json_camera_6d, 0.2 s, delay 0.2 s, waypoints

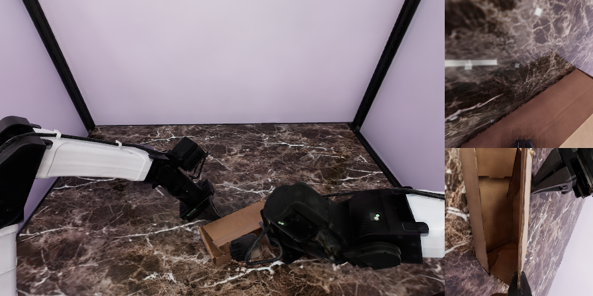R 92 162 494, -36 17 92, -33 -94 4, 1. L -14 184 613, 64 66 38, 74 -66 -11, 0. Camera 580, -1 -76 -65
{"right": {"position": [0.092, 0.162, 0.494], "rotation": [-0.874, 0.286, -0.393, -0.328, -0.944, 0.043], "gripper": 0.001}, "left": {"position": [-0.014, 0.184, 0.613], "rotation": [-0.178, -0.359, 0.916, 0.743, -0.659, -0.114], "gripper": 0.000}}

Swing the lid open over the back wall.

{"right": {"position": [0.086, 0.151, 0.494], "rotation": [-0.879, 0.268, -0.395, -0.328, -0.940, 0.092], "gripper": 0.000}, "left": {"position": [-0.009, 0.175, 0.607], "rotation": [-0.151, -0.360, 0.921, 0.723, -0.675, -0.146], "gripper": 0.000}}
